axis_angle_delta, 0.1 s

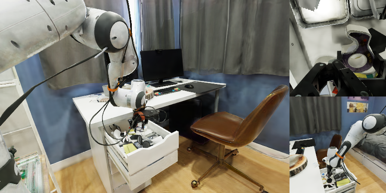R 593 320 -99, 5 16 -99, -98 19 -2, 48. Camera 138 -388 369, 57 77 -28, 79 -61 -6

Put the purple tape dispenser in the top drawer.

position: 1.6 0.6 -1.7; rotation: -0.05 -0.93 0.36 2.8; gripper: 2.9
